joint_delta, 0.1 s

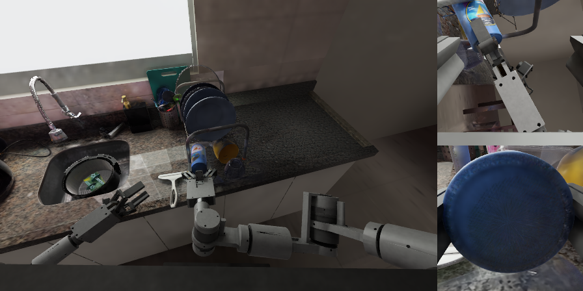R joints 137 -114 -151 -64 -37 81 80, 558 77 120, 93 13 -33, 14 -99 0, 60. L joints 84 43 1 -117 -80 -68 -21, 412 244 184, 72 -69 0, -12 -12 98, 71. Torso joints 15. Base. Camera 106 -1 758, 66 0 -75, 1 -100 1

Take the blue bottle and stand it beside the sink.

R446532516381483510424490 L500500500500500500500502 B500500500
